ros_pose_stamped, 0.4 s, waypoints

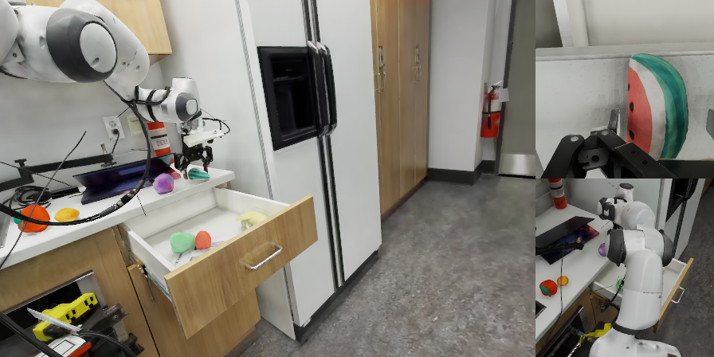R 616 474 221, -2 19 -98, -100 3 3, 80. Camera 185 -437 458, 62 73 -29, 72 -68 -15
pose: {position: {x: 0.6162, y: 0.4741, z: 0.2205}, orientation: {x: -0.694, y: 0.713, z: 0.076, w: 0.060}}
gripper: {position: 0.0802}

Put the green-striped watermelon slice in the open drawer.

pose: {position: {x: 0.6223, y: 0.4807, z: 0.2153}, orientation: {x: -0.692, y: 0.714, z: 0.072, w: 0.073}}
gripper: {position: 0.0258}
